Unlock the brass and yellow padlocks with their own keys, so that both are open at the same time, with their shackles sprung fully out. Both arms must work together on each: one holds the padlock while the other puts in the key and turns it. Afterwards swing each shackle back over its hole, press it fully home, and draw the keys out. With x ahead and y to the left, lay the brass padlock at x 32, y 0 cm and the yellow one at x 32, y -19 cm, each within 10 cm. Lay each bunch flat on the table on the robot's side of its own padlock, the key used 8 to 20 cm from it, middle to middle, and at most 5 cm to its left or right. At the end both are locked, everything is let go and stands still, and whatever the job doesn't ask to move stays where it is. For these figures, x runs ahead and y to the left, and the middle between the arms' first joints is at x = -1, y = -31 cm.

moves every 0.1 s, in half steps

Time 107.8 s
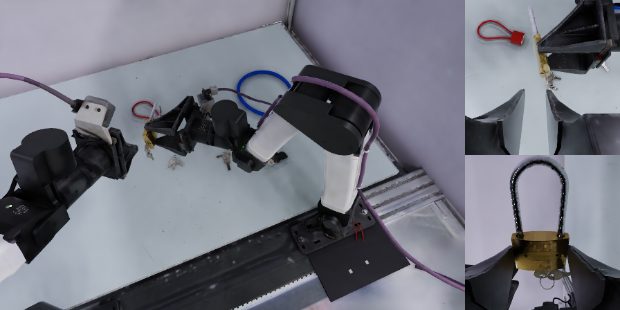C559 R451638349406507534507600500057 L446628334528536589595500470021

R501476504498530510490
R505478512498530510490
R506480508498532510490
R503480497498530510490
R502478492498528510490
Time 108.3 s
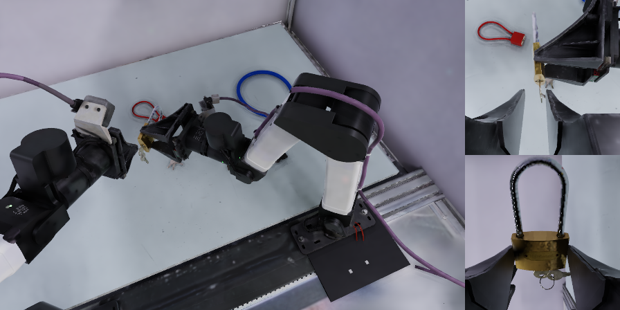C559 R450639347412507546508600500057 L446628334528536589595500470021

R504476499498524510490
R508476510497520512490
R511478515498516510490
R511482513496512509490
R508484508496508509490
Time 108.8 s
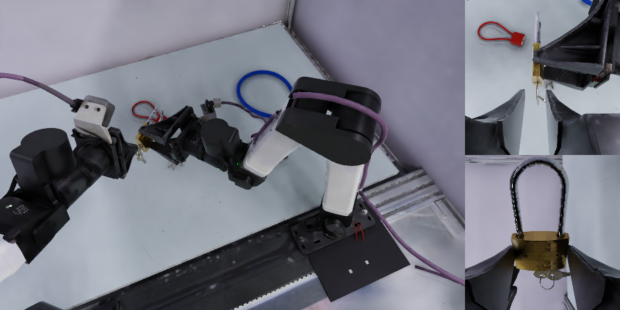C559 R450638347415506553507600500057 L446628334528536589595500470021

R507484506496506509490
R505486503496504507490
R504486501498502508490
R500486498501500506490
R499490498
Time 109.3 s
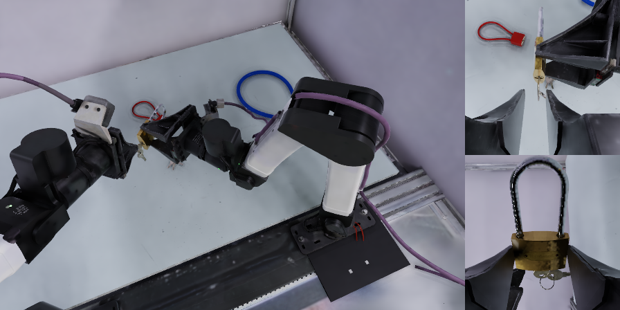C559 R451636348417505555504600498057 L446628334528536589595500470021

R499494498
hold
hold
hold
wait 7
L504508507500502498494
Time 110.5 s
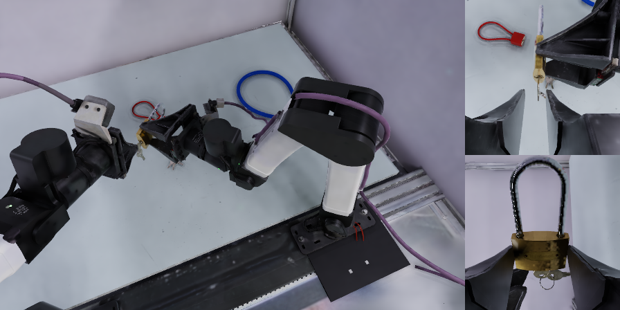C559 R451635348417503555503600498057 L446628334528536589595500470021

L507512514500504498494
L510516517501504496495
L513516513501506496500
L512512511501506496500
L510516509501504496500
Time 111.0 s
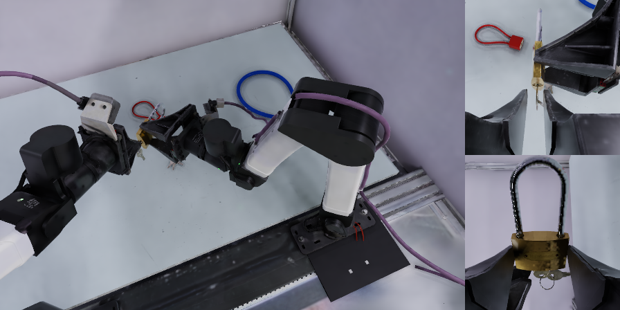C559 R451635348417503555503600498057 L448629337529535589595500470016

L509522506
L507522506
L506522501
L503522497
L502520492
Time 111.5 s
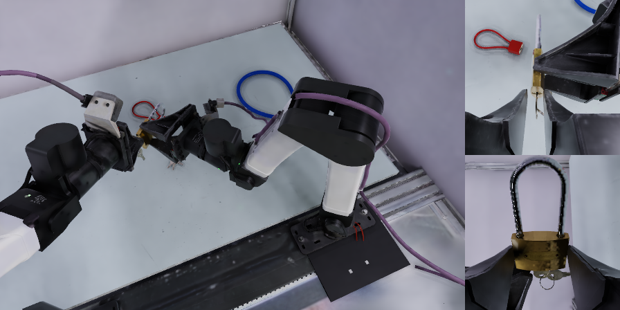C559 R451635348417503555503600498057 L448630340529533590595500469016

L502522490496504499500
L502522490494504499500
L502524490494504499500
L500520490494504499500
L499514494
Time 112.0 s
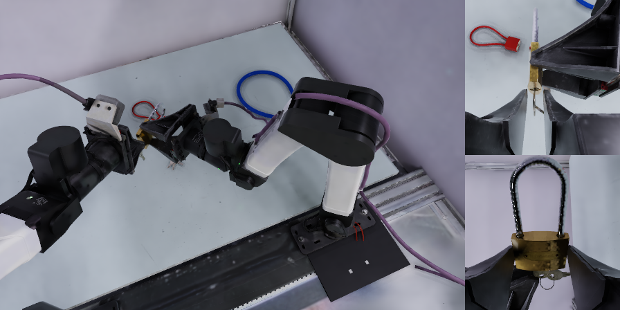C559 R451635348417503555503600498057 L449632339531534589595499468016

L499506498
hold
hold
hold
hold
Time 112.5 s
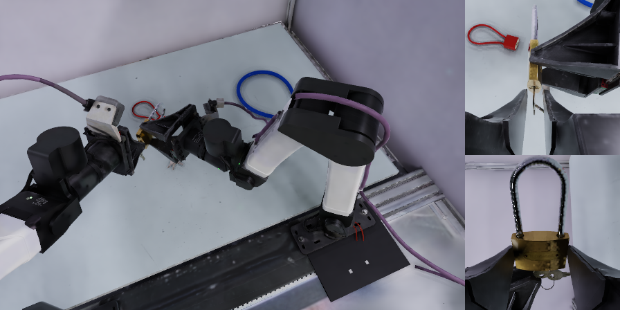C559 R451635348417503555503600498057 L449632339531535588594498467016

L498500500500498500484
L500500500500498500484
L500500500500498500492
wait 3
L498500491
L496500485
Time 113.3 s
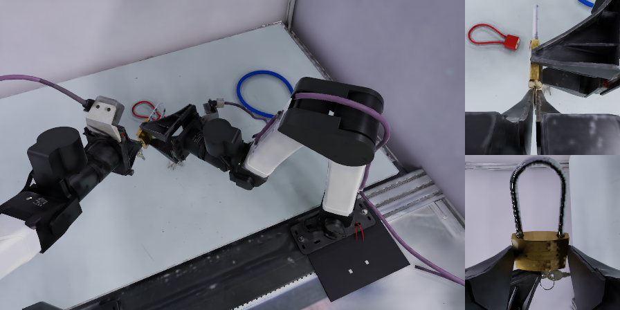C559 R451635348416503555503600498057 L449632338531535588595498467001

L490500473
L488498464
L487498462
L488498466
L491500471
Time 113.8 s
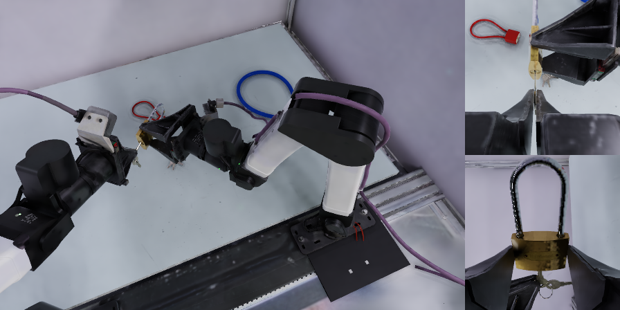C559 R450635347416503554503600498057 L447632333531533589595498468001

L493502478
L493508478
L493510478
L492508475
L493506476
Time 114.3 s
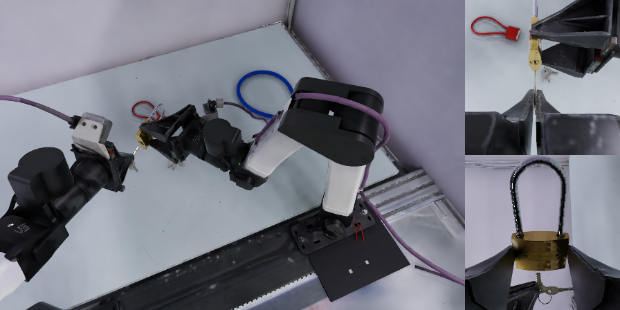C559 R450635347416503554503600498057 L446632330531533589595498468001

L494506482
L497508489
L498510491
L498510493
L498508493
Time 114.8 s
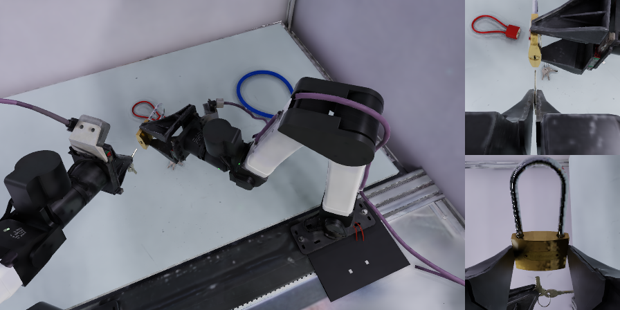C559 R451635348416503554503600498057 L446631329531533589595498468001

L498508493
L499506496
L499502498
hold
hold
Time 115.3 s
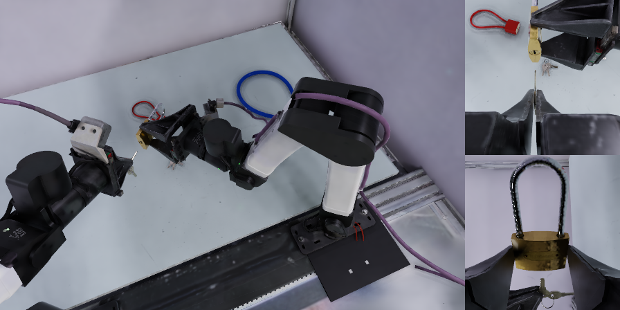C559 R451635348416503554503600498057 L445633328531535588595498468001

hold
L500496502
hold
hold
L500496502
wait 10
L486508488489500510499
L473518477474500521499
L457528463462502528499
L452532453454504530499
